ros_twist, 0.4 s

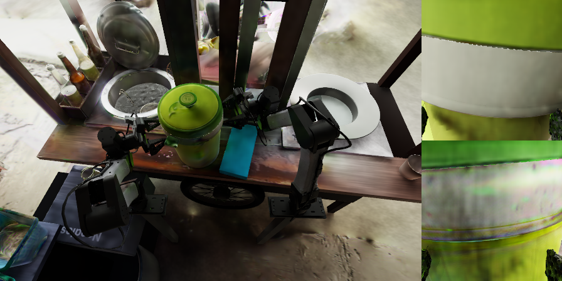R 290 -15 217, -27 96 1, 96 27 -6, 89. L 211 201 218, 40 -92 2, -92 -40 6, 94. Camera -251 -3 855, 55 4 -83, 3 -100 -3

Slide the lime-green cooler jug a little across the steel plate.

right_twist: {linear: {x: -0.028, y: 0.024, z: -0.001}, angular: {x: -0.01, y: 0.00, z: 0.11}}
right_gripper: {position: 0.090}
left_twist: {linear: {x: -0.011, y: -0.012, z: -0.002}, angular: {x: 0.01, y: 0.00, z: -0.11}}
left_gripper: {position: 0.094}
